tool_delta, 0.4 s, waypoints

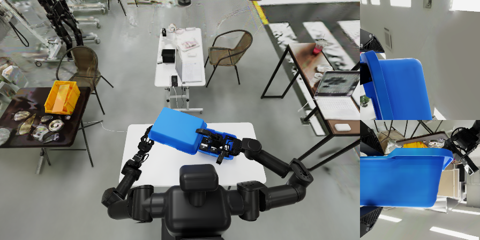R 68 992 543, -93 0 37, 0 -100 0, 80. L -194 1013 603, 43 -60 67, 90 23 -36, 17. Camera 1540, -2 84 54, 100 2 0

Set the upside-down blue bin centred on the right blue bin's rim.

R500500500500500499459 L497500499501499500493
